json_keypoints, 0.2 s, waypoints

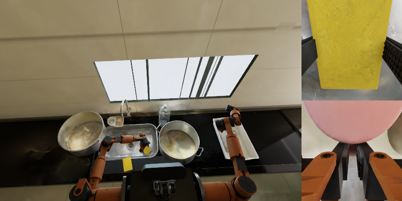R 539 -686 38, 0 0 -100, -3 -100 0, 9. L 448 103 -117, -1 -3 -100, 71 -71 1, 69. Camera -63 39 1269, 65 -1 -76, -4 -100 -2
{"right": {"points": [539.7, -686.4, 157.8, 539.6, -672.1, 37.8, 538.6, -700.6, 37.8]}, "left": {"points": [449.7, 106.1, 3.2, 480.0, 71.1, -116.2, 416.6, 134.3, -117.3]}}

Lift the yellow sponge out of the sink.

{"right": {"points": [538.9, -686.2, 163.2, 539.1, -662.4, 43.2, 537.5, -710.0, 43.2]}, "left": {"points": [449.6, 106.2, 4.1, 476.1, 74.9, -115.4, 420.3, 130.6, -116.3]}}
